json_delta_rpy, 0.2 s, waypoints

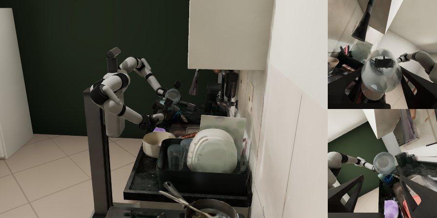R 335 -97 269, 19 95 26, 88 -5 -47, 90. L 358 76 277, 18 -91 37, -88 1 47, 81. Camera 499 -1749 847, -10 93 -34, 99 11 0

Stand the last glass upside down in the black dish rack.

{"right": {"position": {"x": 0.2, "y": 26.7, "z": -6.9}, "rotation": {"roll": 0.2, "pitch": 0.0, "yaw": -0.1}}, "left": {"position": {"x": -2.3, "y": -39.2, "z": 8.4}, "rotation": {"roll": -1.3, "pitch": -0.2, "yaw": -0.5}, "grip": 0.78}}
